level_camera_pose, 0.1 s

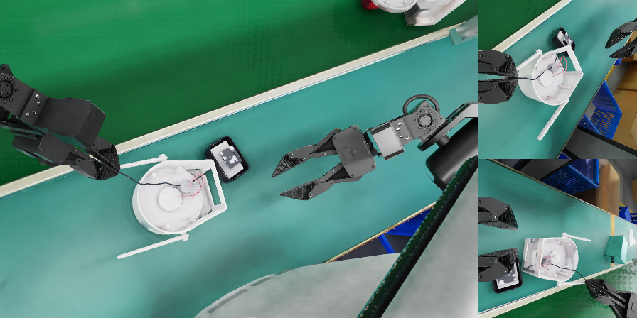R 322 712 104, -69 64 -35, -45 1 89, 29. L 34 730 117, 65 72 -24, -34 0 -94, 1. Camera 849, 32 93 19, 95 -32 0
R580678276431564465455501589029 L509682279565572476466500406001

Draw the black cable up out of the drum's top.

R580678276431564465455500589030 L509683285562573471458501409000
